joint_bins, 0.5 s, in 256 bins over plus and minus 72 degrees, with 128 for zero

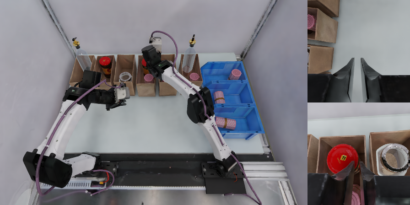R joints 37 142 135 -24 32 23, 567 33 173, 90 3 -44, -1 -100 -8, 10. L joints -13 69 67 -55 42 63, 254 160 234, 26 -75 -61, -96 -14 -24, 12. Camera -170 7 951, 51 2 -86, 1 -100 -2

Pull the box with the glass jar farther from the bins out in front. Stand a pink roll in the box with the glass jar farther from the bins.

124 109 117 126 130 136 68 117 165 161 138 74 52 50
